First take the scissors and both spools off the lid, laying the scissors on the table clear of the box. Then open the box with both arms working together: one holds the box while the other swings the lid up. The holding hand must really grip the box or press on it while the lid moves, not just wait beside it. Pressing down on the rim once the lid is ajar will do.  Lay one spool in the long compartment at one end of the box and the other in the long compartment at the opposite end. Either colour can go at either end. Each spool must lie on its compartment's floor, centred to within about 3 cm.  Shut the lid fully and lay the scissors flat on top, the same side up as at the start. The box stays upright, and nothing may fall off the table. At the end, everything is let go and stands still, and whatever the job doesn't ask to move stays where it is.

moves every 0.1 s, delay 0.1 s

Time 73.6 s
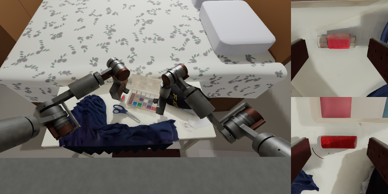C560 R524701348499600500529500596066e583636292 L460700370499600500470500405065e407622310 E500560

R501504500 L500505500500501500500
R500504500 L500504500
R500504500 L500504500
R500503499 L500504500
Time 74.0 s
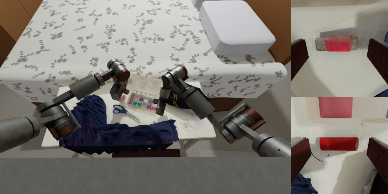C560 R524702348499600500529500596066e583636291 L460702370499600500469500405065e407622309 E500560

R500503499 L500503500
R500503500 L500502500
R500502500e503498504 L500502499
R500502500e503498504 L500503499
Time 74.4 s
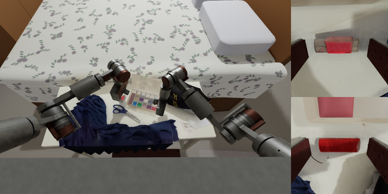C560 R524704346500600500528500596066e583637291 L460703370499600500469500405065e408622309 E500560

R501502500 L500503500
R501502500 L500502500
R500502500 L500502500
R500502500 L500502500
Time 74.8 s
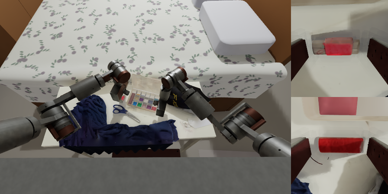C560 R524705347500600500528500596066e584637291 L460704370499600500469500405065e408622309 E500560

R500503500500499500500 L500502500
R500503500 L500503500
L501503500
R500502500 L500502500500501500500
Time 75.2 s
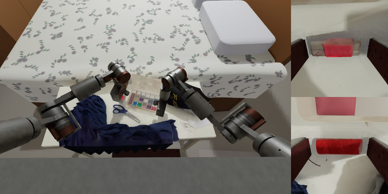C560 R524706347500600500528500596066e584637291 L461705370499600500469500405065e408622309 E500560

hold
hold
hold
hold
R500500500500500500460 L501500500500500500460
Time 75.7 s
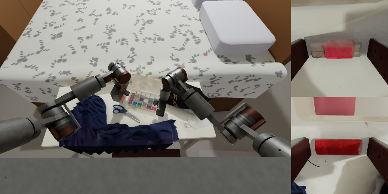C560 R524706347500600500528500596066e584637292 L461705370499600500468500405065e408622309 E500560

R500500499499500500460 L501500500500500500460
R500500500500500500460 L499500500500500500460
R500500500500500500460 L500500500500500500460
R500500499500500500460 L500500500500500500460
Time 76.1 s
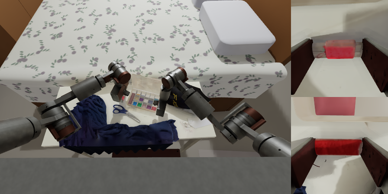C560 R524706347499600500528500596050e584636292 L461706370499600500468500405050e408622309 E500560

R500494500 L500494500
R500488501 L501488500
R500487501 L501486500
R500487500 L500486500
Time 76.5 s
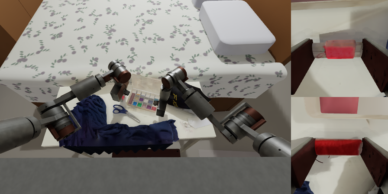C560 R525703347500600500527500596050e584636292 L461702370499600500467500405050e408622309 E500560

R500487500 L500487500
R499488500 L501487500
R497488502 L504488500
R496489504 L507489499
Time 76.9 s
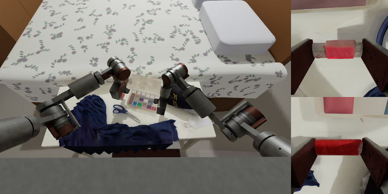C560 R525698347501600500527500596050e584635294 L461697370499600500467500405050e407621310 E500560

R494492506 L509492499501499499490
R492494508502500499490 L512495499502498499490
R491494508 L513496498
R494497504 L508498498501500500490
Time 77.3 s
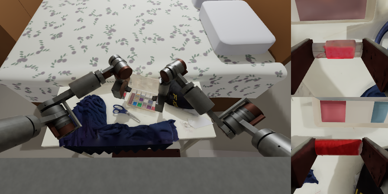C560 R521694350500600501527499596050e581633296 L466694369500600502469502405050e409621310 E500560

R495499504502500500490 L507499499502499500490
R494499506 L509499499
R493499506501501499490e497493508 L509499499501500499490
R493498506e497493508 L510498499
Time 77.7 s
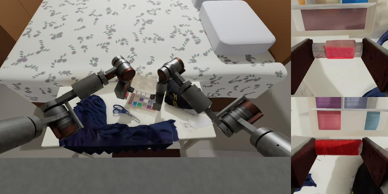C560 R519694353501600503529496596050e579631297 L470693369500600504470504405050e411621310 E500560

R494498506501500500490 L508499499501499500490
R495499505 L507499499
R496500504501500500490 L506499499501499500490
R496499504 L506499499
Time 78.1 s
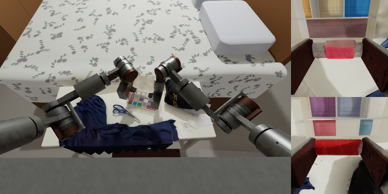C560 R517694355501600504529495596050e578629299 L473692369500600506471505404050e413621309 E500560

R496499503 L505500499
R497501502501500500490 L504501500
R498503501 L503502500501500499490
R499503501 L503503500e503504496
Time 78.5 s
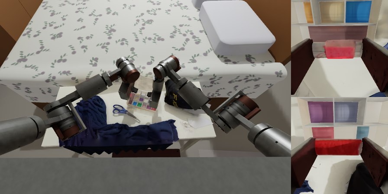C560 R515694356501600506529494596050e576628300 L475693368501600506471506404050e415621309 E500560

R499502502 L502503499
R499502502 L502502499
R499503500 L501502500
R499502500 L501502500
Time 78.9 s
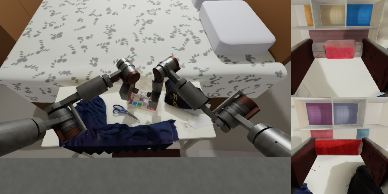C560 R515695356501600505529495596050e576628300 L476694368501600507472507404050e415622308 E500560

R500502500 L500502500
R500502500 L500502500
R500502500 L500502500
R500503500 L500503500
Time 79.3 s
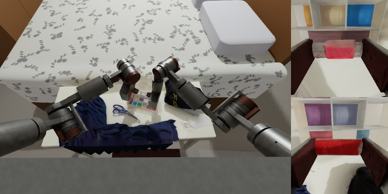C560 R515696357501600506529494595050e576628300 L476695368501600507472507404050e415623308 E500560

R500503500 L501502500
R500502500 L500502500
R500502500 L500502500
R500502499 L500502500
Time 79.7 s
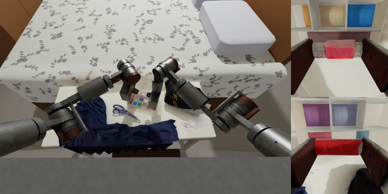C560 R515696357501600506529494595050e576628300 L476696368501600507472507404050e415623308 E500560

R500502499 L500502500
R500502500 L500502500
hold
Re503498503
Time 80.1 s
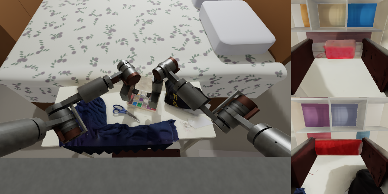C560 R515697357501600506529494595050e576628300 L476697368501600507472507404050e416623307 E500560

Re503498503
hold
hold
hold
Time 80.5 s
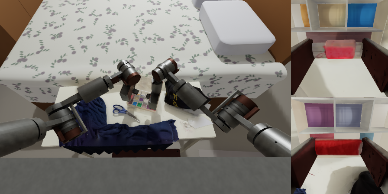C560 R514698356501600505528494596050e576628300 L476697368501600507472507404050e416623307 E500560

hold
R501501503 L500502501
R502502505501501499490 L500503501
R502502503
R500503501 L500503500
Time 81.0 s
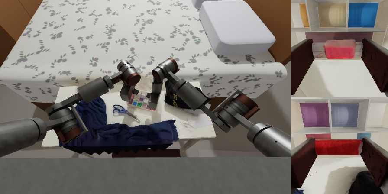C560 R515698357502600506529494596050e576628300 L476697368501600507472507404050e416623307 E500560

R500504501 L500505500
R500504500 L500505500
R500504500 L500504500
R500504500 L500504500
